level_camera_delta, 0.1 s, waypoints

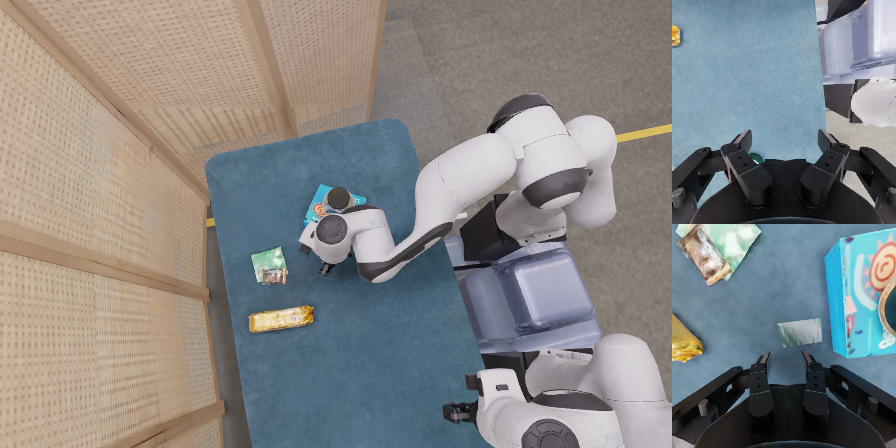R -5 1156 232, 1 100 0, 47 0 88, 39. L 294 922 -136, 0 100 1, 100 0 6, 85. Camera 1234, 0 96 28, 100 0 0

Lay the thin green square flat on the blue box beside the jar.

R485519496500489501501
